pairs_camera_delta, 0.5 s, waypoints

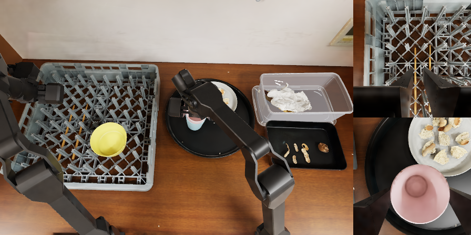R 72 -17 786, 6 12 99, 99 11 -8, 73. L -434 -67 712, 1 7 100, 100 3 -1, 13. Camera 805, -1 -44 -90

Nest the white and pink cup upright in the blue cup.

R: position x=+0 y=+3 z=+7 rotation rx=+0.1 ry=+0.4 rz=+0.1 grip=-6 | L: position x=+0 y=+0 z=+0 rotation rx=+0.1 ry=+0.0 rz=+0.0 grip=+1
